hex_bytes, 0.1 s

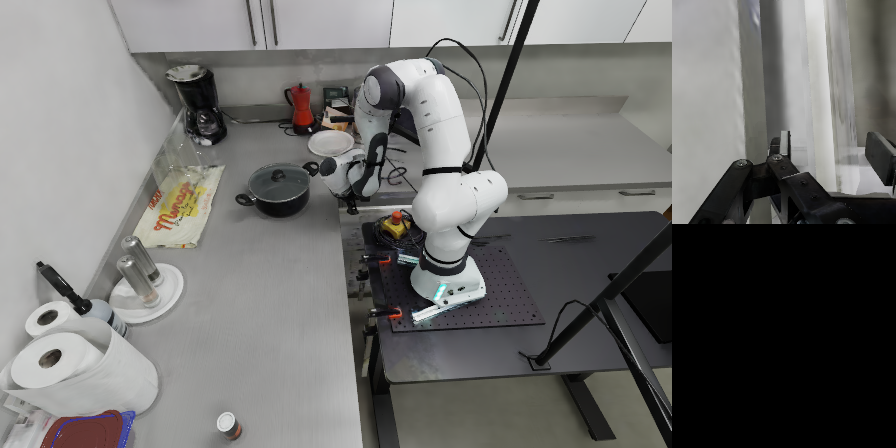R 89 998 1085, 36 86 37, -2 40 -92, 57. Camera 983, 0 72 70, 100 0 0

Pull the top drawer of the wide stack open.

7C180F8288097B67A251D
